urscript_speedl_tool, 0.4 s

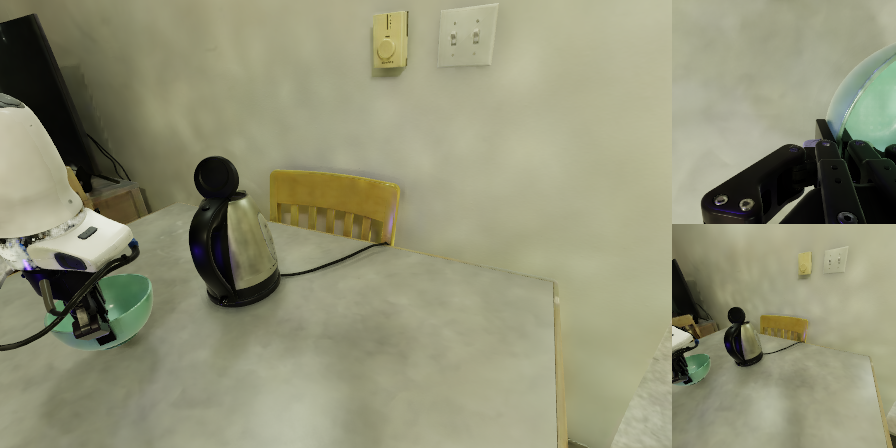R -372 347 370, -12 98 16, -54 -19 82, 7. Camera 443, -3 45 89, 100 7 0

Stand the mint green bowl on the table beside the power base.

speedl(in_tool([-0.061, 0.262, 0.054, 0.00, -0.05, 0.21]), a=5)
rq_move(255)
